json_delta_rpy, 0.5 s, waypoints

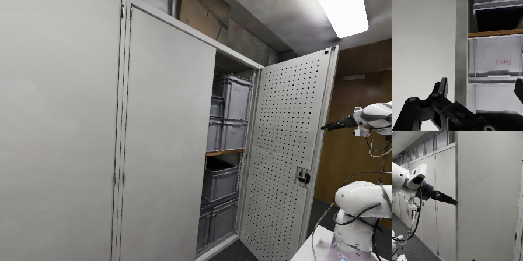R 233 -387 831, 88 -18 -44, 20 98 0, 88. Camera -48 903 832, 80 -59 -9, -58 -81 9

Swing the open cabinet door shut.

{"arm": {"position": {"x": 24.9, "y": 28.3, "z": 2.4}, "rotation": {"roll": 0.2, "pitch": 0.4, "yaw": -0.2}}}
